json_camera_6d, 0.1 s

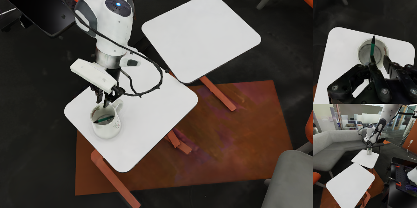R -174 -8 1031, -23 72 66, -83 -50 25, 23. Camera 1076, 0 -45 -89
{"arm": {"position": [-0.174, -0.008, 1.031], "rotation": [-0.507, 0.493, -0.707, -0.832, -0.496, 0.251], "gripper": 0.023}}

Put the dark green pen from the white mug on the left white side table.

{"arm": {"position": [-0.174, -0.001, 1.036], "rotation": [-0.506, 0.493, -0.707, -0.832, -0.495, 0.250], "gripper": 0.023}}
